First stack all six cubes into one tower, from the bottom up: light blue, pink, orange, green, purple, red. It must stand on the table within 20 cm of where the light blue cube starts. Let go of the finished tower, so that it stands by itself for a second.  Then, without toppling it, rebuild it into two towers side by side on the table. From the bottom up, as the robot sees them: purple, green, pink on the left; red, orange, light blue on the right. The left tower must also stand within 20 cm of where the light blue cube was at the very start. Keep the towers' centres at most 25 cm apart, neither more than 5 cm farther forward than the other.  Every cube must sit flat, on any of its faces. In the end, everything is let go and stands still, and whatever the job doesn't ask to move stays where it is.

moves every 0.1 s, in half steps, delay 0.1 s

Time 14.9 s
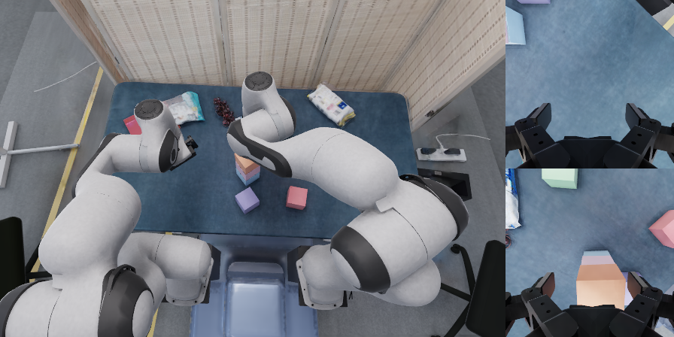C569 R506725362500600501557500418085e556612266 L436729343500600500419500442084e433616234

R535530551
R533536550
R534538549500502500500
R534540549
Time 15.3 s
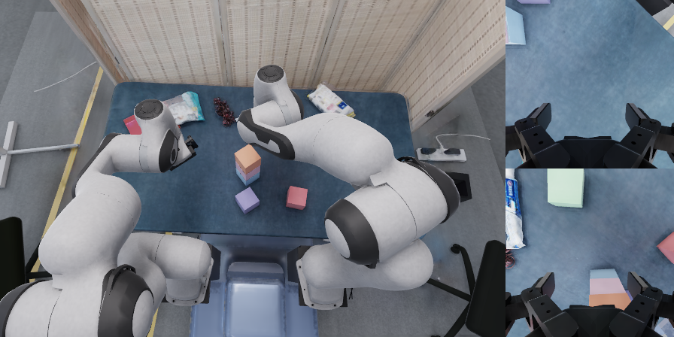C569 R513732372500600500555500417085e556614276 L436729343500600500419500442084e433616234

R534540549500502500500
R532540548
R532540548500502500500
R531540545
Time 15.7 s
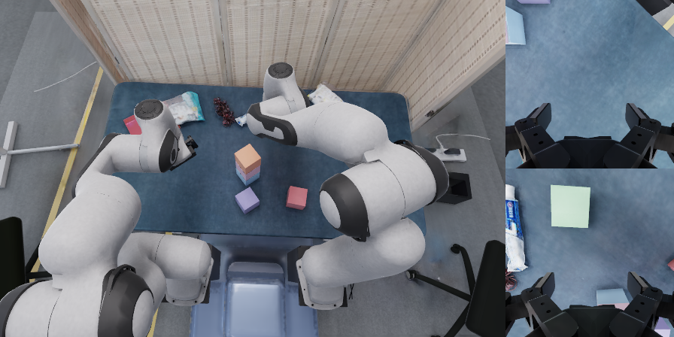C569 R521740382500600500554500416085e556617286 L436729343500600500419500442084e433616234

R529540544
R526536538500502500500
R522532536
R520528531500502500500
